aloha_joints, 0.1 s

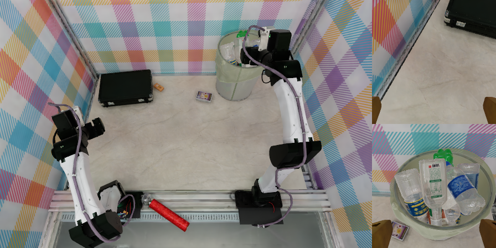R joints 5 99 119 -47 1 0, 490 -270 407, 88 6 -47, 7 -100 1, 79. L joints 25 50 59 -53 1 0, 235 415 253, 65 30 -70, 42 -91 0, 92. Camera -159 -1 970, 50 1 -87, 0 -100 -2
[0.445, 0.873, 1.037, -0.930, 0.013, 0.005, 0.99, 0.081, 1.731, 2.074, -0.823, 0.010, -0.007, 0.85]

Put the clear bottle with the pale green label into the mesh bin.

[0.445, 0.873, 1.037, -0.930, 0.013, 0.005, 0.99, 0.079, 1.707, 2.122, -0.930, 0.008, -0.006, 0.86]
